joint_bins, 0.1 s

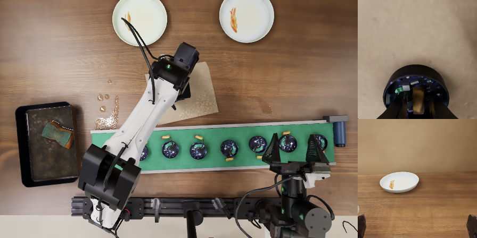R joints -8 1 0 -2 -6 1, 246 -265 185, 100 -4 -5, -4 -100 -1, 94. L joints -28 130 102 -63 -1 -34, 382 53 30, -1 1 -100, 14 -99 -1, 20. Camera 288 32 749, 1 0 -100, 0 -100 0

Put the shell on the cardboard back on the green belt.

128 128 128 128 128 128 255 128 124 135 121 128 128 57
